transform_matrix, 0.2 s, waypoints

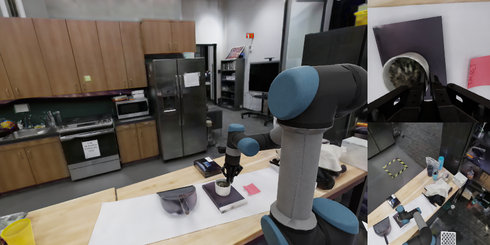R 277 332 93, -5 9 -99, 57 -82 -10, 6. Camera -549 255 677, 89 34 -30, 34 -94 -6
matrix: 0.823 0.566 -0.054 0.277 0.568 -0.818 0.088 0.332 0.006 -0.103 -0.995 0.093; gripper: 0.006

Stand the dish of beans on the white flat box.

matrix: 0.823 0.565 -0.057 0.277 0.568 -0.819 0.088 0.331 0.003 -0.104 -0.995 0.091; gripper: 0.030
